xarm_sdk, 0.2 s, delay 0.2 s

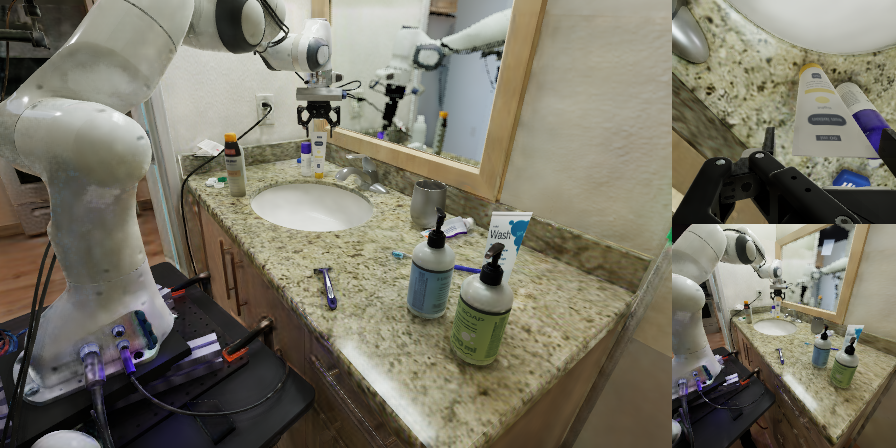R 745 276 148, 11 9 -99, -65 76 0, 78. Camera -95 -575 400, 66 61 -44, 68 -73 1
arm.set_servo_cartesian([745.2, 275.8, 148.2, -179.8, 8.1, -139.4])
arm.set_gripper_position(749)

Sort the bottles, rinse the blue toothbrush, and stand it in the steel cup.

arm.set_servo_cartesian([742.1, 267.5, 190.6, -179.8, 8.2, -141.6])
arm.set_gripper_position(751)
